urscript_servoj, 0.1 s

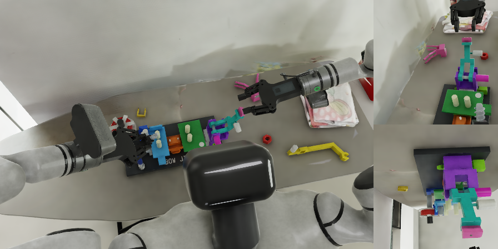R joints 33 77 -105 -42 -41 -100 254, 331 -146 187, -2 96 -27, -100 -2 -1, 34. L joints -3 -36 101 133 63 33 -127, 268 123 199, 35 -67 -66, -94 -27 -22, 22. Camera -61 85 870, 47 -9 -88, -20 -98 0
servoj([0.5728, 1.3477, -1.8373, -0.7311, -0.7195, -1.7376, 4.4358]) # right
rq_move(115) # right
servoj([-0.0497, -0.6313, 1.7667, 2.3219, 1.0992, 0.5705, -2.2164]) # left
rq_move(165) # left

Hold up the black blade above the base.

rq_move(119) # right
servoj([-0.0499, -0.6685, 1.8099, 2.3089, 1.1310, 0.5203, -2.2191]) # left
rq_move(255) # left
